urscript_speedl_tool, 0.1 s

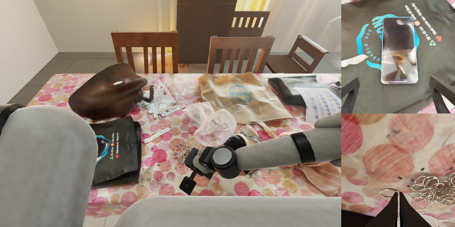R 117 610 302, 14 96 24, -81 -3 58, 2. L -363 546 293, 22 69 68, 95 -1 -31, 88. Base. Camera 658, 0 71 70, 100 0 0

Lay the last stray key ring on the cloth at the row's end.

speedl(in_tool([0.117, 0.087, -0.047, 0.16, 0.14, 0.67]), a=5) # right
rq_move(255) # right
speedl(in_tool([0.000, 0.000, 0.000, 0.00, 0.00, 0.00]), a=5) # left
rq_move(0) # left
set_base([0.000, 0.000, 0.00])
